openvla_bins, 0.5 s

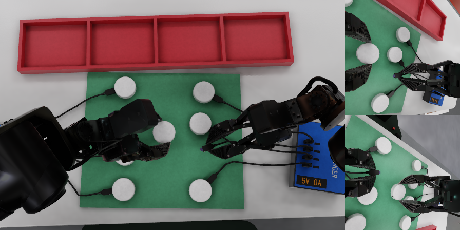R 86 66 796, -71 35 61, -29 -93 20, 12. L -21 38 807, 58 -2 81, 32 92 -21, 48. Camera 842, 1 -21 -98

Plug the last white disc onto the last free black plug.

128 128 128 128 128 128 0 140 156 118 129 134 156 91
